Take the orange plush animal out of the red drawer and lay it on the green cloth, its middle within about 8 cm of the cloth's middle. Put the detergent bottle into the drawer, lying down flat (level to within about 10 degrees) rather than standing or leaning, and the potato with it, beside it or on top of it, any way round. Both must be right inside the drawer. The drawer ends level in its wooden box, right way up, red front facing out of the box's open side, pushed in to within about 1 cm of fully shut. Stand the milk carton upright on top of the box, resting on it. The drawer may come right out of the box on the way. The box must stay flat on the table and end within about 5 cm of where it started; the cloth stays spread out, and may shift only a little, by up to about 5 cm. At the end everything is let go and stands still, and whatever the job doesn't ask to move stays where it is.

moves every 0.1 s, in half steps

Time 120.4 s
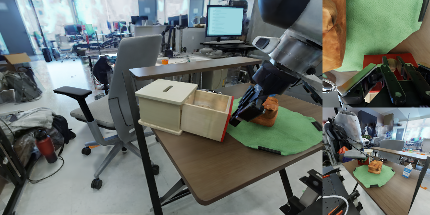C527 R550561345463591519457501410024e620416294

R480494500496508500490
R482494499496508502490
R482494499498508501490
R482496499498508501490
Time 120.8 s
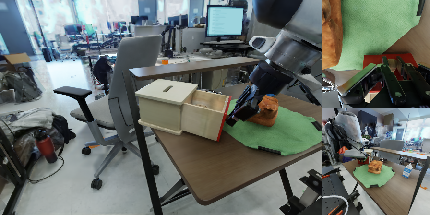C527 R548560345463591519455500411024e618416293

R485498500498508501490
R487498499500506500490
R491500499
R494500501
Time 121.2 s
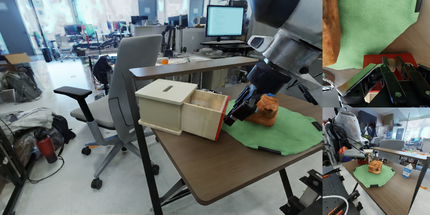C527 R547560345463591520454500411024e617416293

R494500501
R494500501
R494502501
hold
